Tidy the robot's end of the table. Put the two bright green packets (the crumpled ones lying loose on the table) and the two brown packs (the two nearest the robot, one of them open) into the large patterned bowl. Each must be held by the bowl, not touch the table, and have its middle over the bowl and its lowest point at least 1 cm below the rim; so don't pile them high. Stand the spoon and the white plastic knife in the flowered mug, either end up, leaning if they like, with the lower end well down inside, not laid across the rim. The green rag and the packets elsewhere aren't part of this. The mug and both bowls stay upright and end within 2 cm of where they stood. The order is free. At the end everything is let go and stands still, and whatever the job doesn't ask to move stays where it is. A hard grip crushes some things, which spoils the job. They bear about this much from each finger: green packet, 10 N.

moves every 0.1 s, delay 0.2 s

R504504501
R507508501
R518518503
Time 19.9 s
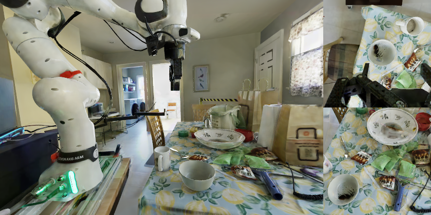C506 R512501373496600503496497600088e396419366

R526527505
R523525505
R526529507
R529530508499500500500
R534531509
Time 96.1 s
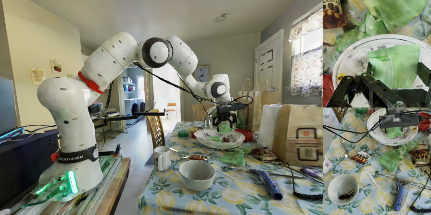C506 R597565449512599509401512501078e491461387

R518539517498493496500
R515539511498495496500
R514531506498497496500
R512526504498497496500
R512522504498498496500
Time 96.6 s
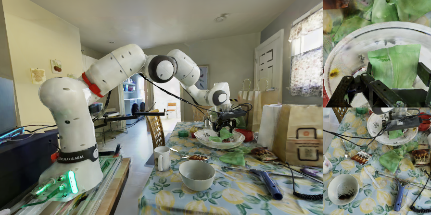C506 R601577455512599509401512494078e495473392

R511520503498498495500
R510518503498498495500
R509517503497497495500
R508516502497497495500
R508515502497497495500
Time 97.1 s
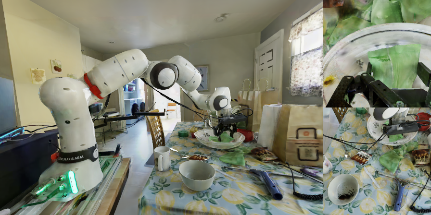C506 R602583455512599510401512494078e496479392

R508516502498498495500
R509515502498498495500
R509512501497498495510
R508509501497498495510
R508507502497497495507
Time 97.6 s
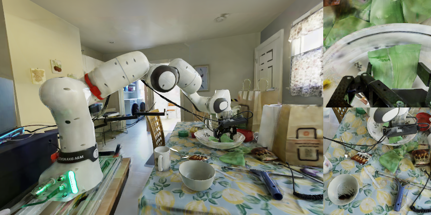C506 R602586455512599510401512494081e496481393

R507506502497497495500
R507506501497498496500
R505506501498498496500
R504505501
R502503500
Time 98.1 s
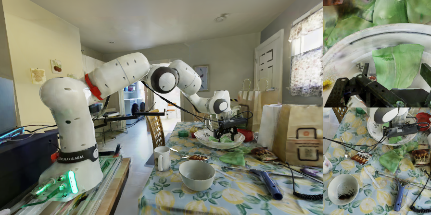C506 R603587455514599508401515492088e496482394

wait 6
R499495499
R498490499
R496477498
R493463496
R480454491499496502500
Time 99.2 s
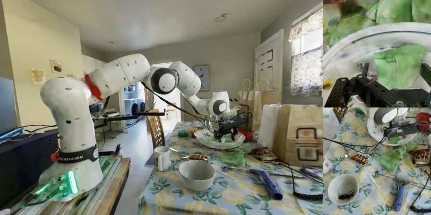C506 R604587456517598508402517491088e496481394

R465451486497491503500
R450462480496486505500
R440473476495482505500
R442483476495483505500
R440489475495482504500
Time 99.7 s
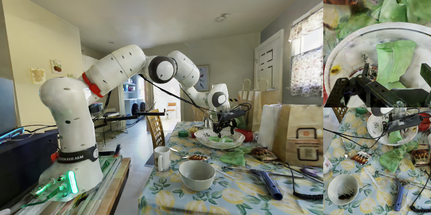C506 R599575453516598507403517481088e494470391

R439491476496480504500
R443492478496481503500
R443490477497481503500
R442489476497481503500
R446489478497482502500
